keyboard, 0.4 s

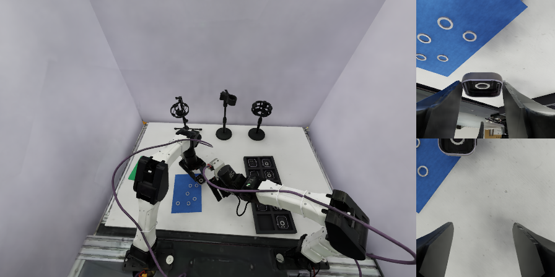R 34 727 338, -44 74 52, 76 0 65, 64. L -71 756 414, 8 99 -14, 78 3 63, 43. Camera 832, -2 75 66, 100 3 0

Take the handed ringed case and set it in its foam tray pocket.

R> a14 f11 w15 L> d27 r1 s26 e6 x43
